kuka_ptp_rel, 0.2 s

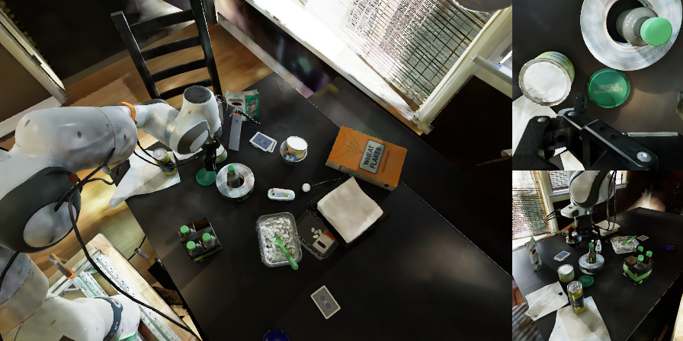R joints 24 22 -12 -118 9 139 -121, 578 125 183, 0 2 -100, -79 -61 -1, 88. Camera 311 -319 1065, 33 30 -89, 65 -76 -1

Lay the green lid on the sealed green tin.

PTP_REL {A1 0.92, A2 0.31, A3 1.40, A4 -1.31, A5 -0.37, A6 1.65, A7 -0.88}
GRIP(88.0)
